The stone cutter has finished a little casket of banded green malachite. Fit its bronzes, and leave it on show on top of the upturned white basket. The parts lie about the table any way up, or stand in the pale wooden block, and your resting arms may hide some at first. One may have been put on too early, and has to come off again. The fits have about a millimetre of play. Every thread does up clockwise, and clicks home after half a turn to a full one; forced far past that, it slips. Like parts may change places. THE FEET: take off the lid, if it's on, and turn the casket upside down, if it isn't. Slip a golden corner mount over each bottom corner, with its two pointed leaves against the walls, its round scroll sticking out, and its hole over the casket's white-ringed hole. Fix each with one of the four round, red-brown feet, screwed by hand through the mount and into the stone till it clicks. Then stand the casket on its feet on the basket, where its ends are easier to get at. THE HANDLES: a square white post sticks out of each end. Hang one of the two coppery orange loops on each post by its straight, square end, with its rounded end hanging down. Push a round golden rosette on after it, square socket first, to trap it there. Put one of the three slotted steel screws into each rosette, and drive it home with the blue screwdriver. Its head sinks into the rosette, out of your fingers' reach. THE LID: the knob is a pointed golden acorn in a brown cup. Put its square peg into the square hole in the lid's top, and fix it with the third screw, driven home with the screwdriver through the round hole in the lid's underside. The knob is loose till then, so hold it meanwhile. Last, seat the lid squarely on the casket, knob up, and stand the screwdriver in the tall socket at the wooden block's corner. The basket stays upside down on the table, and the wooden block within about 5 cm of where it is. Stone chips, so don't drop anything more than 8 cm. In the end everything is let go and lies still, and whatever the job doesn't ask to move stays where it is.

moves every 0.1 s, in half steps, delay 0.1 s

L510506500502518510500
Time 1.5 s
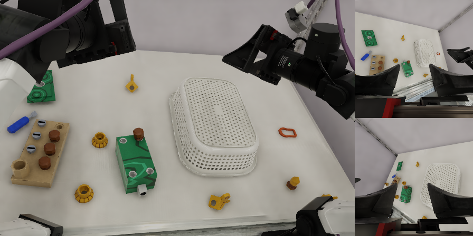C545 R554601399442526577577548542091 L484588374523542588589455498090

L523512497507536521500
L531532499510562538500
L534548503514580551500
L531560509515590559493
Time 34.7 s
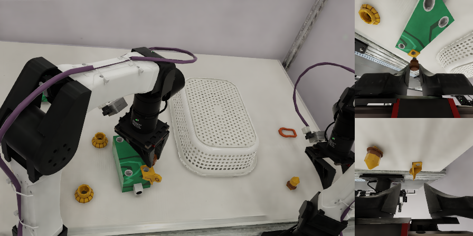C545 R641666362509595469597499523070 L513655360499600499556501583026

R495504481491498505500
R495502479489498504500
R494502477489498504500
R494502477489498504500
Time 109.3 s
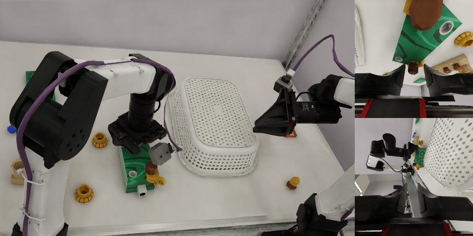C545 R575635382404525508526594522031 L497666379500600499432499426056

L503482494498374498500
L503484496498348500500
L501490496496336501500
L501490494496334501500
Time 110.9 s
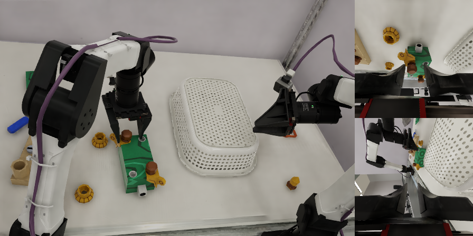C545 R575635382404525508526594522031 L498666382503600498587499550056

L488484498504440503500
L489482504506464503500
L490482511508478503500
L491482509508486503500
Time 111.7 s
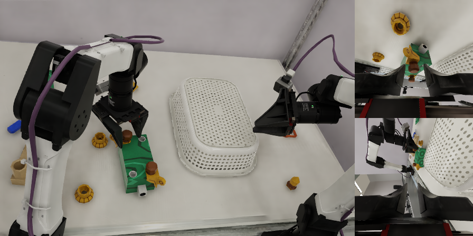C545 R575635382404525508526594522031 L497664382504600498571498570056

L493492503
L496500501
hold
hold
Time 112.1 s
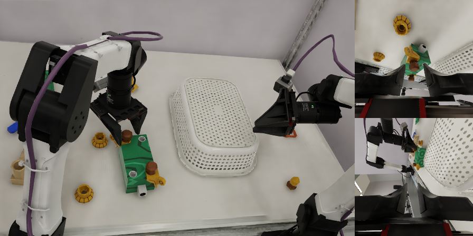C545 R575635382404525508526594522031 L497663382503600500570498571056

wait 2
L497500495497494504500
L493500493495486509500
L493500493492478513492
L493498491489472517492
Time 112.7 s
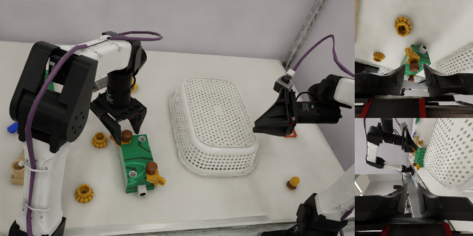C545 R575635382404525508526594522031 L496663382501600500568499573055

L501498496490478513491
L504500501493484509500
L506508499493492507500
L507512495491496505500
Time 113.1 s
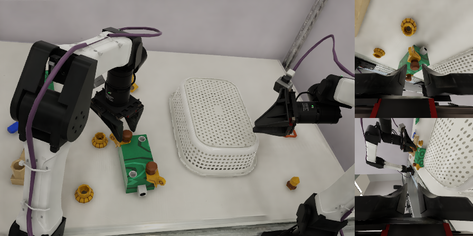C545 R575635382404525508526594522031 L495662383497600499560502580046

L507512495491500505460
L509510495493502503460
L509510497493502503467
L509510497493502503475
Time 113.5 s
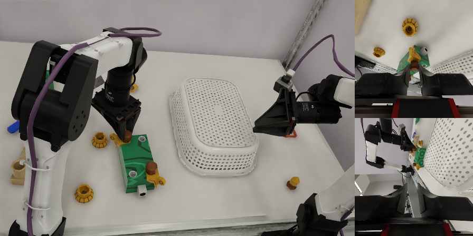C545 R575635382404525508526594522031 L494662383496600498558504581026

L509510497493502503475
L507508497496502501475
L505510497505502495490
L505510497512500488490
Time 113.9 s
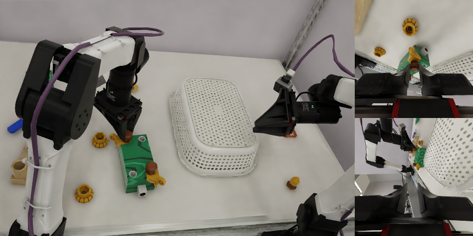C545 R575635382404525508526594522031 L495662383494600496559506581026

L503510494510500487490
L503510494508502489490
L504510499501502492490
L503510494499502492490
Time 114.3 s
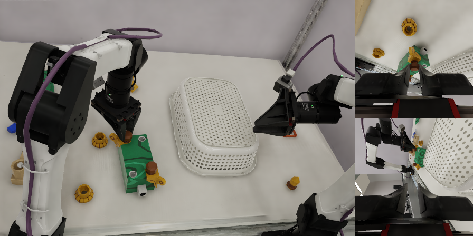C545 R575635382404525508526594522031 L495662383496600501559501581026

L503510494499500492490
L503510496499500492490
L503510496499502494490
L503510496
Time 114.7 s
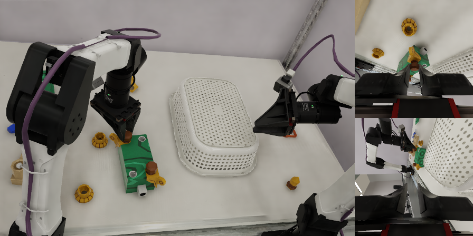C545 R575635382404525508526594522031 L495662383497600502558500581026

L503510496
L503510496
L503510496
L503510496
L503510496
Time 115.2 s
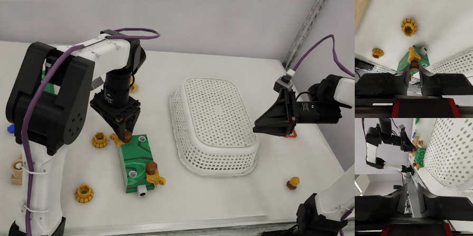C545 R575635382404525508526594522031 L494662383498600502558500581026

L501508492495526495490
L498508488490550496490
L497506493488572496490
L498506500486586498490
L500506500490590500490
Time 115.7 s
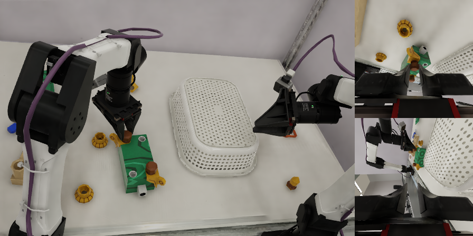C545 R575635382404525508526594522031 L495662383500600501576500565026

L500504500494592501490
L502504500498590502490
L506504503498590502490
L508504503498572502490
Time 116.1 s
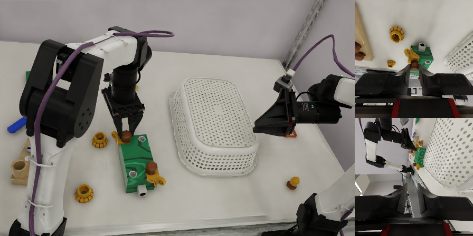C545 R575635382404525508526594522031 L496662384501600499595499531026

L510504502498556502490
L506504499498536502490
L504504501500524502490
L502504500498516502490
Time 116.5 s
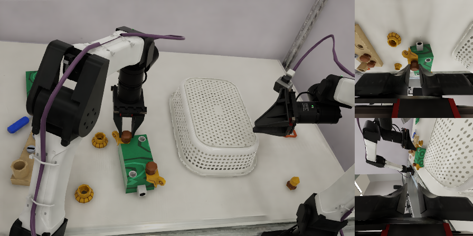C545 R575635382404525508526594522031 L497662384500600499599500513026

L504504501498514502490
L504504501498512502490
L504504501498510502490
L502504500498508502490
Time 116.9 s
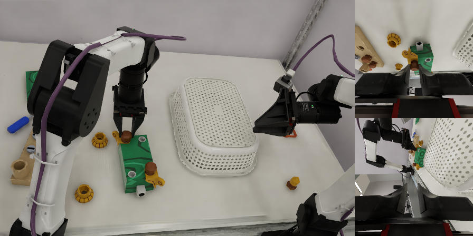C545 R575635382404525508526594522031 L497662384500600499600500509026

L502504500
L502504498
L502504498
L502504498
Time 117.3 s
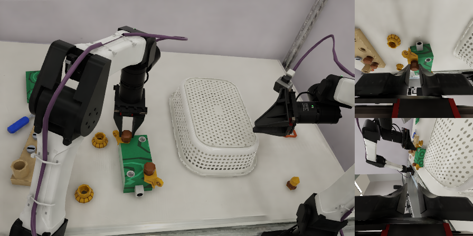C545 R575635382404525508526594522031 L497662384500600498600500507026

L502504498
L502504498
L502502498500486500490
L502502498500472500490
L500500498500468500490
L498500498500464500490
L498500500500470500490
L496500501502474498490
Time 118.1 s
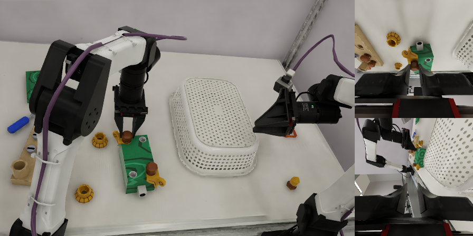C545 R575635382404525508526594522031 L497662383499600497599501514026

L495500503502480498527
L495500503502482498527
L495500505502482498525
L495494507504484499500
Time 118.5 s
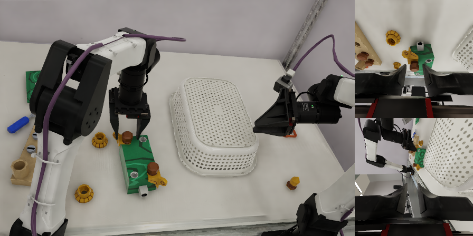C545 R575635382404525508526594522031 L497664383499600496598502518052

L495490507506488499500
L497490506504492499500
L495488503504496499500
L492476497500498500500
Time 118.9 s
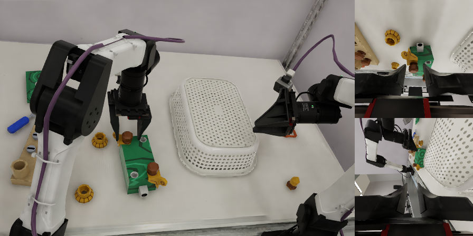C545 R575635382404525508526594522031 L498664383499600496598502522052

L490466488498500502500
L492444489
L495424491
L498420502504502499500
